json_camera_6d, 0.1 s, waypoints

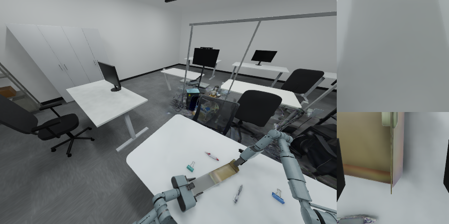R 515 380 694, -34 82 46, 86 8 50, 57. L 188 492 623, 78 25 57, 35 58 -73, 75. Base. Camera 797, 0 -79 -62
{"right": {"position": [0.515, 0.380, 0.694], "rotation": [-0.370, -0.569, 0.735, 0.863, 0.083, 0.499], "gripper": 0.057}, "left": {"position": [0.188, 0.492, 0.623], "rotation": [0.513, -0.776, -0.368, 0.353, 0.581, -0.733], "gripper": 0.075}, "base": [0.000, 0.000, 0.000]}

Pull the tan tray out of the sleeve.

{"right": {"position": [0.520, 0.370, 0.688], "rotation": [-0.357, -0.570, 0.740, 0.867, 0.093, 0.490], "gripper": 0.056}, "left": {"position": [0.188, 0.492, 0.623], "rotation": [0.515, -0.775, -0.366, 0.352, 0.580, -0.734], "gripper": 0.034}, "base": [0.000, 0.000, 0.000]}
